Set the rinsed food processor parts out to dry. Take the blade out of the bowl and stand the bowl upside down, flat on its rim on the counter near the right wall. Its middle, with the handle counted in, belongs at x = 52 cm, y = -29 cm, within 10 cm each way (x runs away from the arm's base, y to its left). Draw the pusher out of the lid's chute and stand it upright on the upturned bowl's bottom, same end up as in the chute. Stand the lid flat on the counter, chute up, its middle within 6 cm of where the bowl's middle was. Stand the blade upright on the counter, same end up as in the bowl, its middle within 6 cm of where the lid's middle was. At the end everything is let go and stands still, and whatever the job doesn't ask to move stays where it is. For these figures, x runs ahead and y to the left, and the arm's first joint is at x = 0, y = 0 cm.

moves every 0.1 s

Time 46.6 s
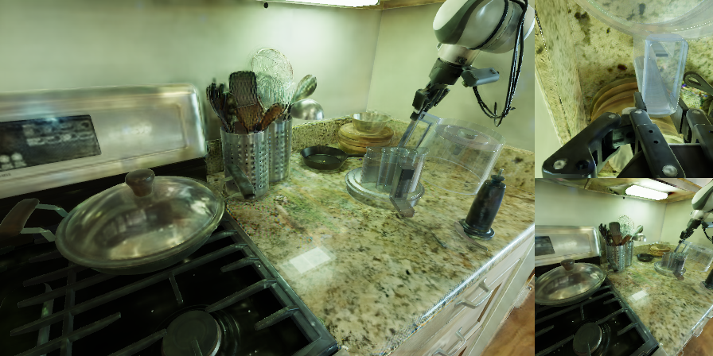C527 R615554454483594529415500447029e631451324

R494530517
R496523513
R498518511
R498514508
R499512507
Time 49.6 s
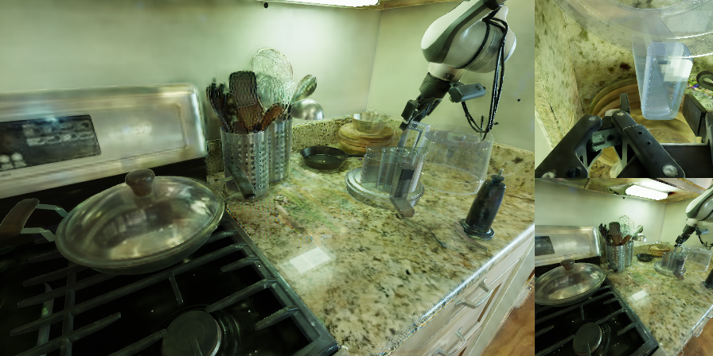C527 R613562459481593531415500448054e630458329

hold
hold
R503481493
R507462486
R507454463498500498516
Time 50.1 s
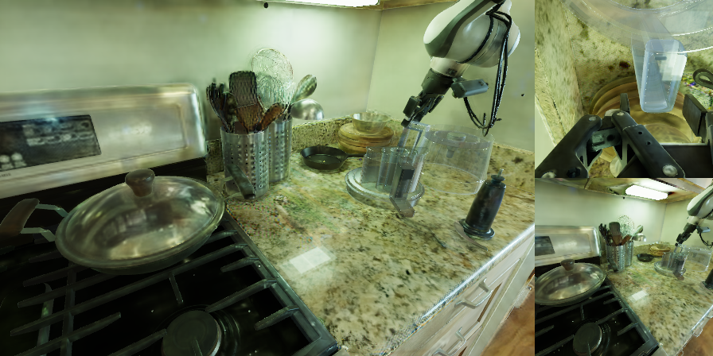C527 R614557458481594530415500447055e630455327

R507454442496500497516
R503469418493500495513
R500484402492501494500
R498495393491501493500
R498500389490501492500
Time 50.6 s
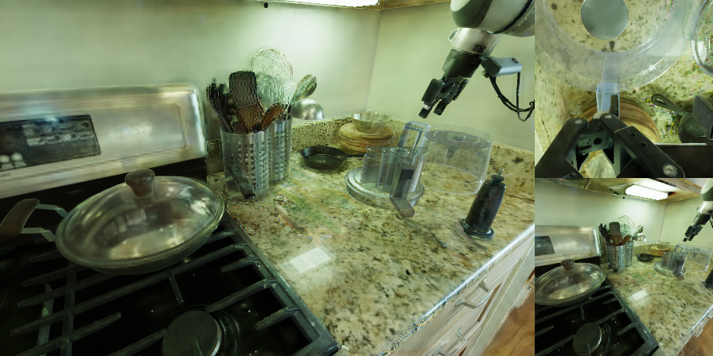C527 R614547432484596521415498447070e631439308

R498500389490501492500
R499497390491501492500
R500496392492501492500
R500495394493501492500
R500494396493501492500
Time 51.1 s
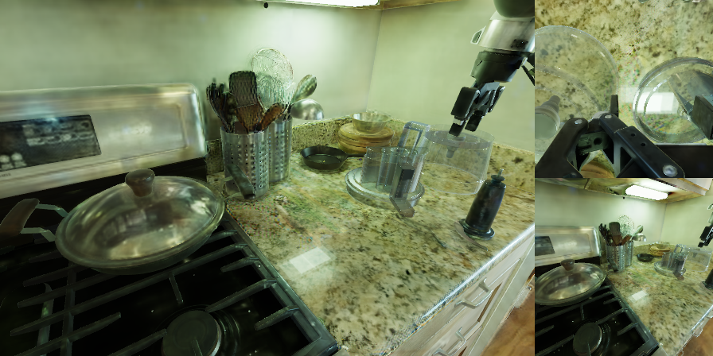C527 R612548394492599507415497447070e633429283

R499494398493501492500
R499493413495501492500
R500493427497501493500
R502494455500501494500
R503496477501501496500
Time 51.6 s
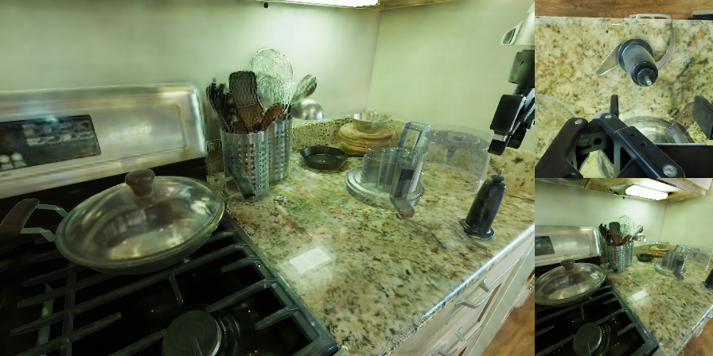C527 R611546365497600498415496447070e637427262

R504497493502501496500
R504498501502500496500
R503499504502500496500
R503499505502500496500
R502498505502501497500
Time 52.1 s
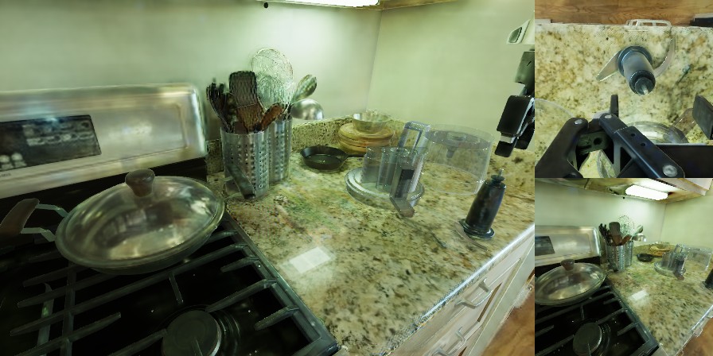C527 R612546363499600499415498447070e638428259

R501498505
R501498505
R501498505
R501499505
R501499504
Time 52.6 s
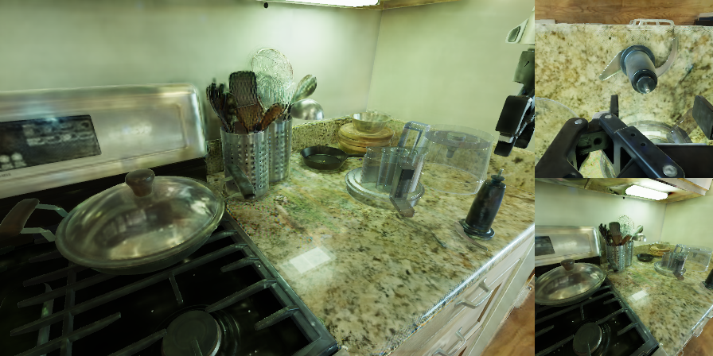C527 R612546363501600500415500448070e638428259

R500499503
hold
hold
hold
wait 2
R500520500
